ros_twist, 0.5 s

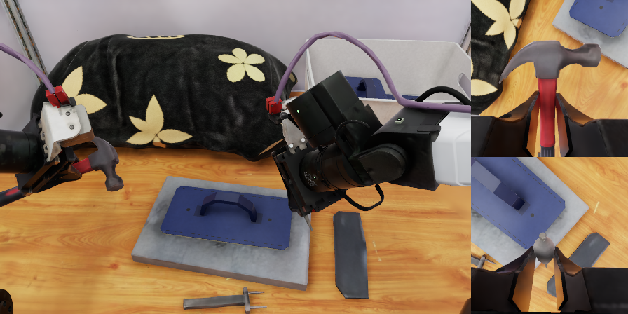R 227 -106 118, 58 31 -75, 53 -84 6, 23. L 249 257 160, 60 -52 -61, -80 -40 -45, 22. Camera -155 -23 549, 75 4 -67, 3 -100 -2

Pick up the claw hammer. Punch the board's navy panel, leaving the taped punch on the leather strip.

right_twist: {linear: {x: -0.008, y: -0.112, z: -0.015}, angular: {x: -0.25, y: 0.36, z: 0.08}}
right_gripper: {position: 0.000}
left_twist: {linear: {x: -0.017, y: 0.029, z: -0.075}, angular: {x: -0.04, y: 0.46, z: 0.25}}
left_gripper: {position: 0.000}
